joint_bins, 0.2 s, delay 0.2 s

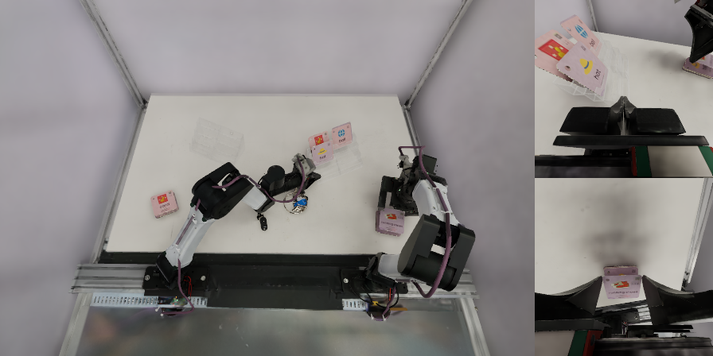R joints -22 77 46 -41 -2 -9, 226 -395 47, 30 -8 -95, -22 -97 1, 78. L joints -48 134 64 70 16 1, 354 -153 41, 42 -90 -7, -91 -42 -2, 0. Camera -179 11 941, 50 2 -87, 2 -100 -1

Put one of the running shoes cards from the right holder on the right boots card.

129 128 128 128 129 129 204 128 128 129 128 128 128 0
